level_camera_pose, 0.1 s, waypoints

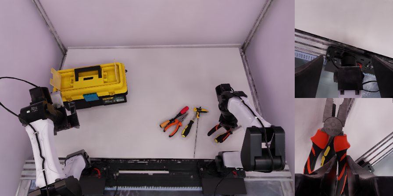R 359 898 344, 45 90 1, 78 -38 -50, 18. L -364 779 307, -10 94 32, 95 0 30, 88. Camera 975, -3 87 50, 100 3 0
R590724336545590501578462450018 L409695327490594532595500530088

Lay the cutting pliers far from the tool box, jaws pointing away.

R590721337546589504577462449000 L409695327491595531596500529088
